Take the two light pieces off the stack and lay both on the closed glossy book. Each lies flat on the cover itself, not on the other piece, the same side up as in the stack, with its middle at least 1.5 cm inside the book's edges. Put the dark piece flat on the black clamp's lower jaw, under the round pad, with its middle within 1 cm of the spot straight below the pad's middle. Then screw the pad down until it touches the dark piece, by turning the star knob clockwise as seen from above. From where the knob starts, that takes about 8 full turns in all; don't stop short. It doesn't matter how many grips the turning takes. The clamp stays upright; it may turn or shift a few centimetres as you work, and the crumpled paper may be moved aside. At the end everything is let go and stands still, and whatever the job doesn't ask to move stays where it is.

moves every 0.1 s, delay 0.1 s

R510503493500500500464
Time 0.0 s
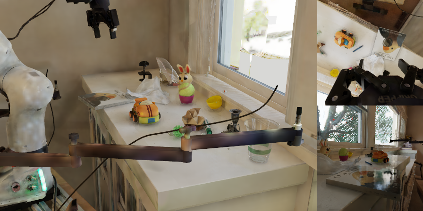C519 R453565608513599502426508567087e379504506

R521506486500500500464
R539511473500500501466
R554515463500499501476
R567518454500498501485
R574521450499498501494
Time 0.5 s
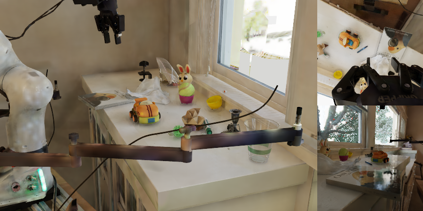C519 R462568601510599502427506568054e381504506

R576522448499498502500
R577523448499497503500
R577523449499497503500
R578521449499497503500
R579519450498497503500
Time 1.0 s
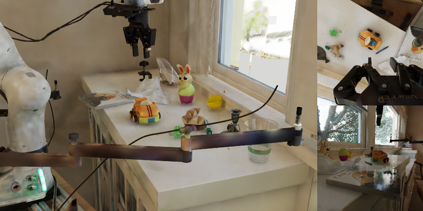C519 R489576582505600502426503567051e389502510

R580518451498497503500
R580522452498497503500
R579525453498497503500
R571532459498497502500
R562537465498498501500
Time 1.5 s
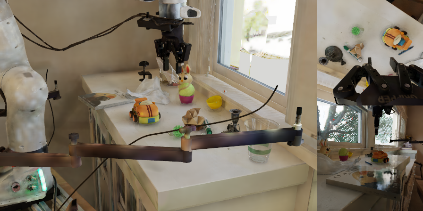C519 R516585563501600501425500567051e404500518

R545541478
R531543488
R518537496
R511530499
R506518499
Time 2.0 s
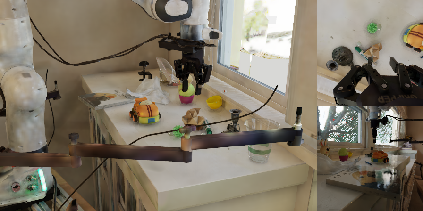C519 R529600556499600498425500566051e418501525

R503509498
R501503498502498499500
R501500498502498499500
R500500497
R499500498
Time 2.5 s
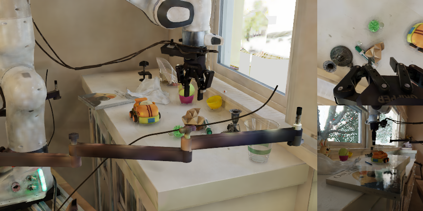C519 R531603556499600499424500565051e420502526

hold
R498499500
R498498501
R498498501
R498498501
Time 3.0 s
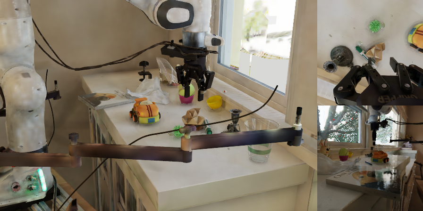C519 R531604555500600500424500565051e420502526

hold
hold
hold
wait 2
R500512501500498500500
R501522500500497500500
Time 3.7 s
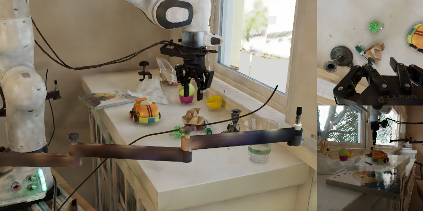C519 R530603555500600500424500565051e420502525

R501532500500496500500
R502537500500497500500
R504535500
R505530500
R506519499
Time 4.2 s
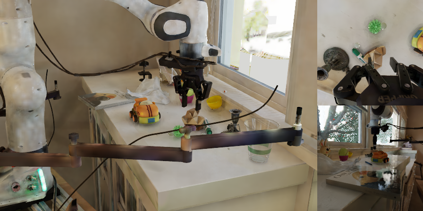C519 R529612555500600500422500562051e421502526

R506511499
R506505499
R506503499
R506503499
R506503499
R505503499
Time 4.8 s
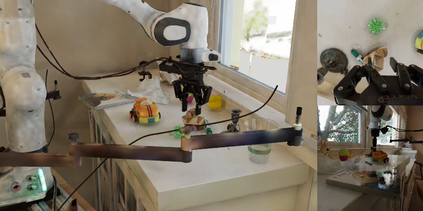C519 R529616555500600500421500562051e423502527

R505503499
R504502498
R504500499
R503499499
R502498500
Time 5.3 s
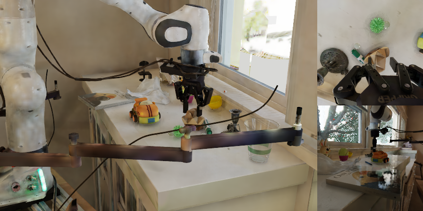C519 R530617555500600500421500562051e424503528

hold
hold
R498500500
R498500500
R498500500
R498500500
R498500500
R498500500
R498500500
R498500500
R498500500
R498500500
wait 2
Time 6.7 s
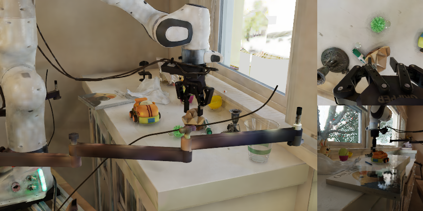C519 R531617555500600500421500562051e424503528

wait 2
R499500500500500500460
R499500500500500500460
R499500500500500500460
R499500500500500500460
R499500500500500500469
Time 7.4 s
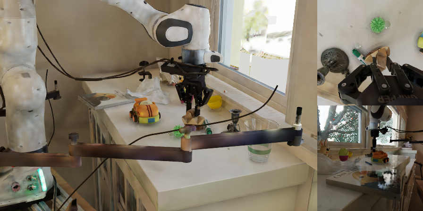C519 R530617555500600500421500562026e424503528

R500500500500500500478
R500500500500500500479
R500500500500500500479
R500500500500500500479
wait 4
R499486500
R499472500
R493452509
R486436516
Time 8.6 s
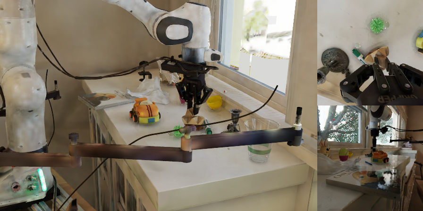C519 R530614555499600500421499562021e423503527

R468439535500502499490
R453449550499504498490
R441468561498508498490
R435484565497511498490
R433495563497514498490
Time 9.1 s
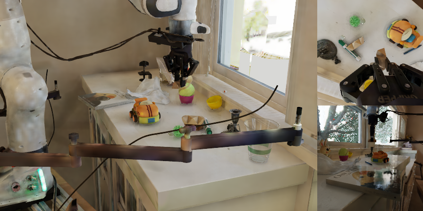C519 R517595572498600503423497563021e412500524

R433500560497516498490
R435501559497519498490
R436500560498520498490
R436500562499521498490
R436499564499522498490
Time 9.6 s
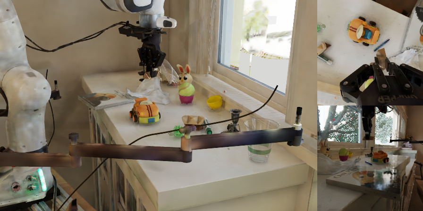C519 R492595599498600500435499576021e404500523

R437499564500521498490
R438499565500520498490
R440502566500518499490
R443505568501516499490
R451516565501512499490
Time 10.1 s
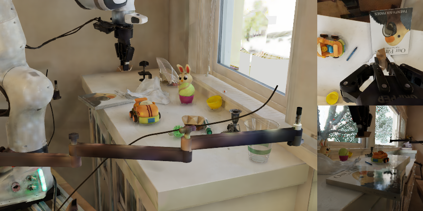C519 R465595622499600499453500588021e401500526

R459526561501510500490
R475538547501507500490
R487545534501505500490
R499543522501504499490
R505538514501504498490
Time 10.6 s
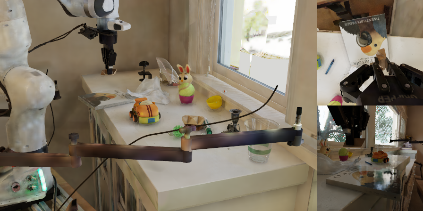C519 R449605638498600499459500591021e405501534

R506525508501503497490
R505513506501503496490
R504505505501502496490
R504501504502502496490
R504501504502502496490
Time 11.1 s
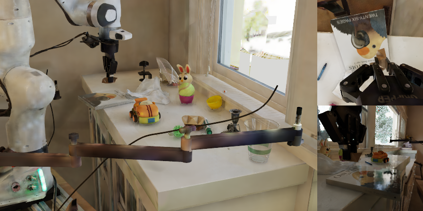C519 R450613640496600499460500592021e409502539

R504501504502502496490
R502502502501502496490
hold
hold
hold
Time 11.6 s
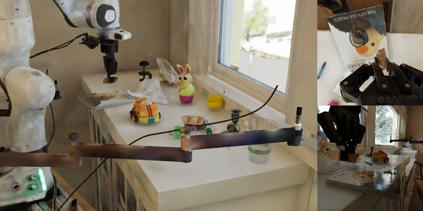C519 R451613641500600500461500592021e409502539

hold
R501498499
R501498499
R501498499
hold
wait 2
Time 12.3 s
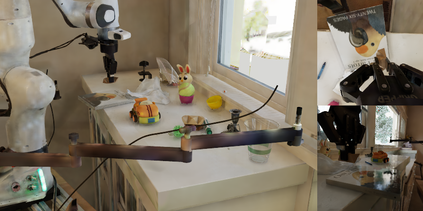C519 R451613641500600500462500592021e408502538

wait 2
R500510497
R500519496500501501490
R500527496
R501531498
R501529501
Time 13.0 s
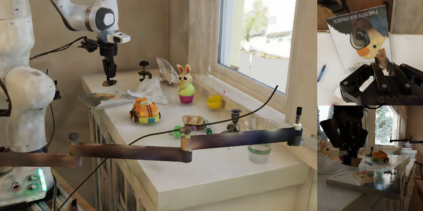C519 R450617639500600500462500592021e408502539

R502525504
R502517505
R503511506
R503506506
R503504506
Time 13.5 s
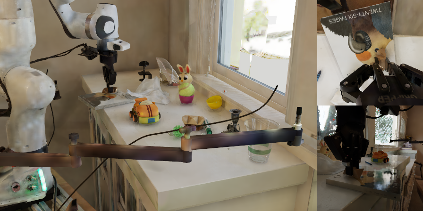C519 R450623639500600500462500593021e410502540

R503504505
R503504505
R502504505
R502503504
R502502504
R501501503
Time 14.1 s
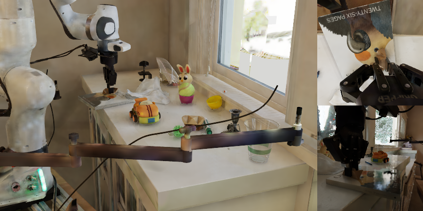C519 R450624639500600500462500593021e411502541

R501501502
hold
hold
hold
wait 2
R500501499499500500531
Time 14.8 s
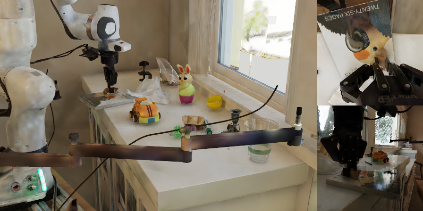C519 R451624640500600501463499593021e411503542

R500500499499500500531
R500500499499500500531
R499499500499500500524
R499497500500500500515
R499496500500500500507
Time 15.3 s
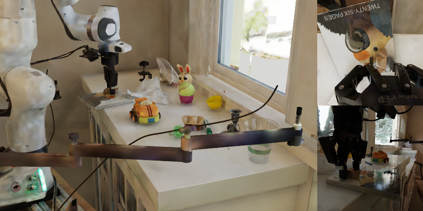C519 R451625640500600500463500593048e412503542

R499496499
R498497498
R498497498
R498498497
R498498497
R498498498
R498498498
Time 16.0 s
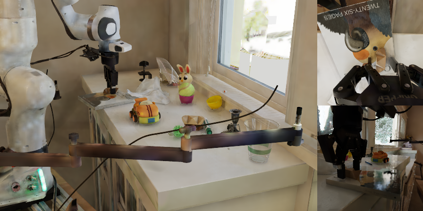C519 R451625640500600500463500593052e412503542

R499485499
R499473499
R501453497
R502438496
R515432482501501501500
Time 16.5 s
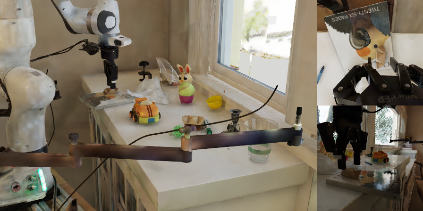C519 R451617640501600499463502593052e409502539

R527433468502501501500
R543450452502503501500
R552467441502505502500
R556485436502507502500
R557498433502509503500
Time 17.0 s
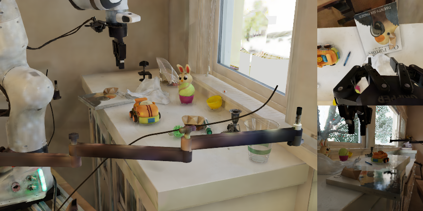C519 R465595625502600498470502595052e402500528

R555505433502510503500
R555507433502512502500
R555506434502512501500
R556505434502513500500
R558504434502512500500
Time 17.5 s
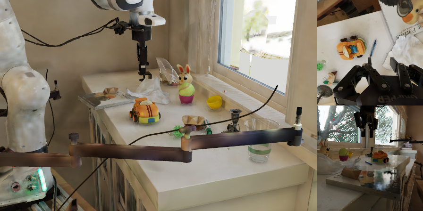C519 R486594602500600499486501599052e401500523

R559504434501512499500
R561504435501511499500
R564505436501510499500
R566509439501507499500
R569513440500505499500
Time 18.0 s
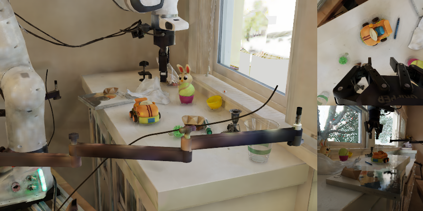C519 R508593573499600500508500600052e404500521

R565524448
R561532455499501499500
R548542470
R536548482
R525546493500497498500
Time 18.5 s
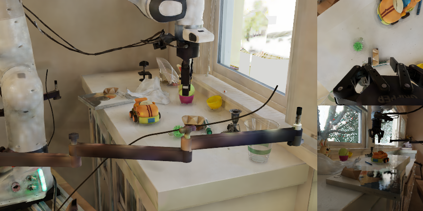C519 R525600554498600500515500599052e414501524

R518541499500496498500
R513529500501496498500
R510518500501497498500
R508511500501497497500
R508508500502497497500
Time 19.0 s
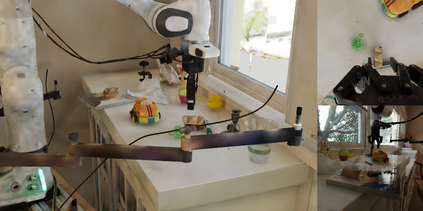C519 R529610553497600499514502599052e421502526

R508508500502497497500
R507508500502497498500
R505508500
R504507501
R503504501
